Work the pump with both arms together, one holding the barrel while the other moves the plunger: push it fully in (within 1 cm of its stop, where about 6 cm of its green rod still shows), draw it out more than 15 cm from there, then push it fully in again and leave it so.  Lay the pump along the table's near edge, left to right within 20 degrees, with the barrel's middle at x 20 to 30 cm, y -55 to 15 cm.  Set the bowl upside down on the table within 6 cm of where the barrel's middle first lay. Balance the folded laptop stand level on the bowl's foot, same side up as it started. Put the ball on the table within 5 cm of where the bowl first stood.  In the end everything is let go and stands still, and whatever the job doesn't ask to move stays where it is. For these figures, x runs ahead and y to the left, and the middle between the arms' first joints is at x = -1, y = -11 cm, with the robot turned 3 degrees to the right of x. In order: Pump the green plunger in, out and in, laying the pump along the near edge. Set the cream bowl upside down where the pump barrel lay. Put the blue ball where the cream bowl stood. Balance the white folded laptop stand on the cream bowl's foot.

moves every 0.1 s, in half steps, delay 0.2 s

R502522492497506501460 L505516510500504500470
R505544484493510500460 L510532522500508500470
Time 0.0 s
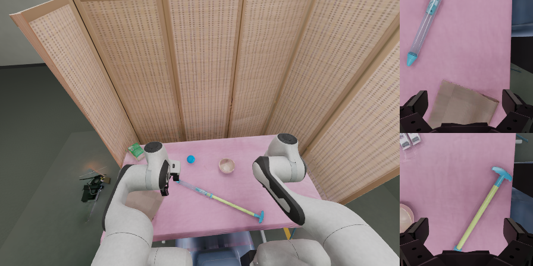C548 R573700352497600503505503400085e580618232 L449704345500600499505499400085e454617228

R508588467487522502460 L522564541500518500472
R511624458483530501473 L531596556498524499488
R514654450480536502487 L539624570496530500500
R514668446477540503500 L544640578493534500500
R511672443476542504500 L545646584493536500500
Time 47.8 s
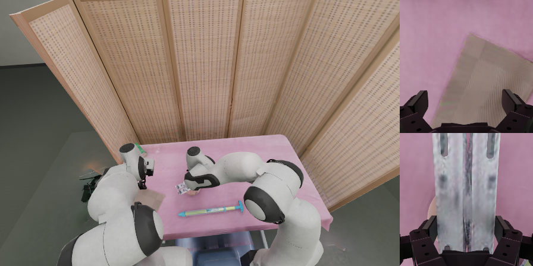C548 R482752376499600501546502411062e552623305 L409729364500600500509500400085e446610267

R487550513 L499502506
R495542516 L500502504
R493528515
R493518515
R493514512
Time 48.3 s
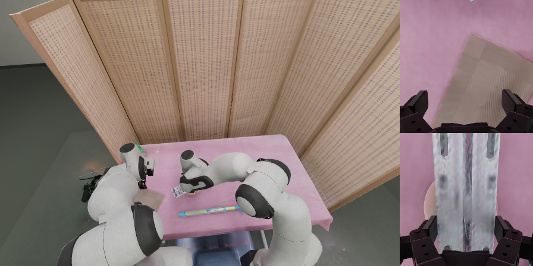C548 R476759374500600499546499411062e547628310 L409729365500600500509500400085e446610267

R493514512
R493512512
R493512512
R494514510
R495514509
R497514505
R501514503
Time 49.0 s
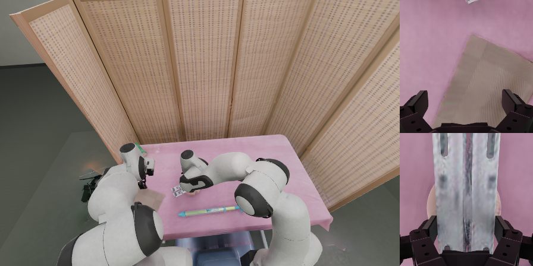C548 R476759375500600500546500411062e547628311 L409729365500600500509500400085e446610267

R502514501
R502514501
R502508501
R502504501
R502504501500500500522
R502506501500500500522
R503506499500498500522
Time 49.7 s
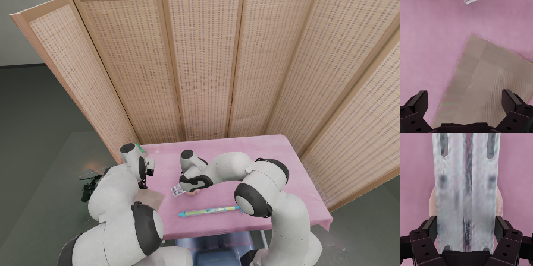C548 R475759376500600500545500411062e546629311 L409729365500600500509500400085e446610267

R503504499500500500516
R501500498500500500505
R501496498
R501494498
R501494498
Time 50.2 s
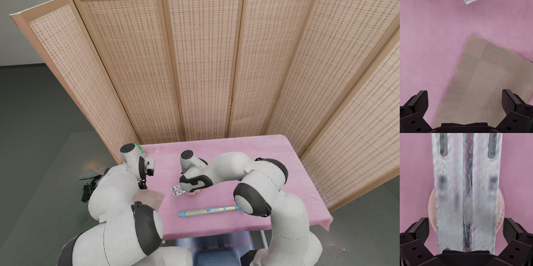C548 R475761376500600500545500411084e546629312 L409729365500600500509500400085e446610267

R502496497
R502496497
R502496497
R502496497
R502478497
R502460497
R502426497
R506398494
R506382490
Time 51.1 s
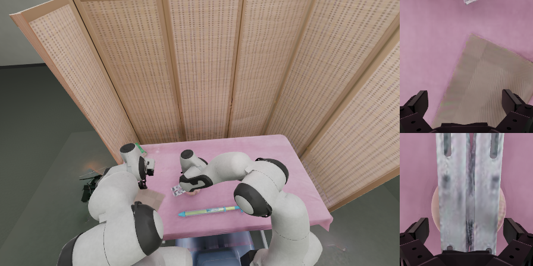C548 R475759377499600501545501411085e546629311 L409729365500600500509500400085e446610267

R506376487
R505398484
R501420482493500500500
R500456481492500502500
R498482480489498503500
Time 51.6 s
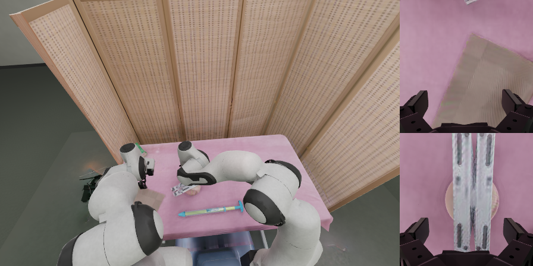C548 R475740379501600504545503411085e551622304 L409729365500600500509500400085e446610267

R497496482489498503500
R497500482489498503500
R496500484491498504500
R496500484491498504500
R497498486492498502500
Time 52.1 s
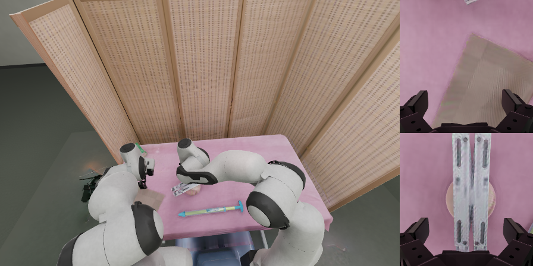C548 R476735378502600503545502411085e553621301 L409729365500600500509500400085e446610267

R498498492
R498498496
hold
hold
hold
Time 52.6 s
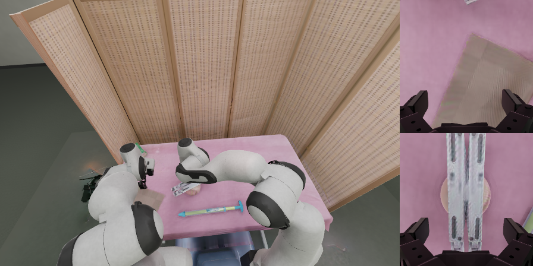C548 R475735376500600500546499411085e553621301 L409729365500600500509500400085e446610267

hold
hold
hold
hold
hold
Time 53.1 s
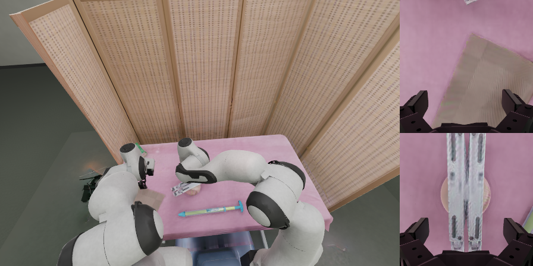C548 R475735376500600499546499411085e553621301 L409729365500600500509500400085e446610267

hold
hold
hold
hold
hold
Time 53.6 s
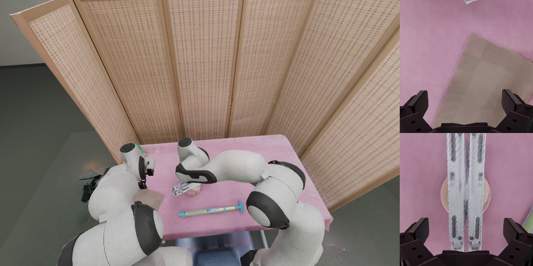C548 R475735376500600499546499411085e553621301 L409729365500600500509500400085e446610267

hold
hold
hold
hold
hold
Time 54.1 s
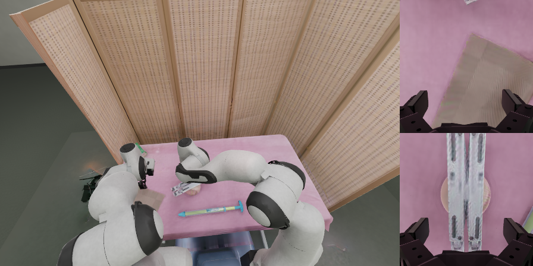C548 R475735376500600499546499411085e553621301 L409729365500600500509500400085e446610267

done
